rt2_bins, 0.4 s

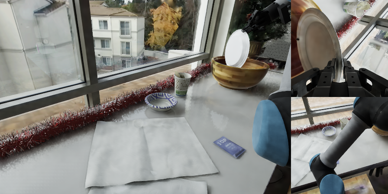R 467 -616 326, 60 43 -67, 31 65 69, 13. Camera 157 420 390, 64 -63 -45, -69 -72 3

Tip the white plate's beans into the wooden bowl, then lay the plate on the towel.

0 144 134 123 116 138 135 254
